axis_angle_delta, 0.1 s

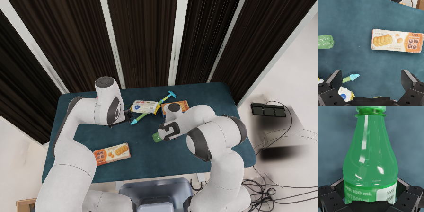R 475 -90 22, 0 0 -100, -91 -42 0, 53. L 375 200 361, 0 0 -100, -32 95 0, 85. Camera -83 17 1212, 55 -2 -83, -3 -100 1

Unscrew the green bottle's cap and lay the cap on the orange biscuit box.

right position: 0.0 0.0 0.0; rotation: -0.40 -0.29 -0.87 0.1; gripper: 1.4
left position: 0.0 0.0 0.0; gripper: 8.5
